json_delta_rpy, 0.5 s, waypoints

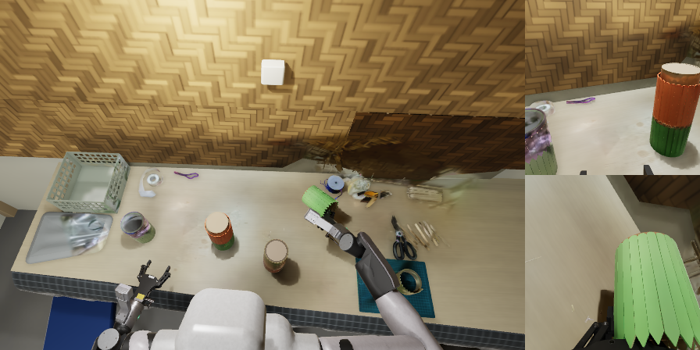R 488 -290 142, 69 25 -68, 68 -54 49, 10. L 250 330 164, 92 -25 -29, -26 -97 0, 70. Camera 52 -47 1259, 48 0 -88, 3 -100 2

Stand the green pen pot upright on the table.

{"right": {"position": {"x": 46.9, "y": 10.7, "z": -3.0}, "rotation": {"roll": -24.0, "pitch": 6.2, "yaw": 21.1}, "grip": 0.00}}
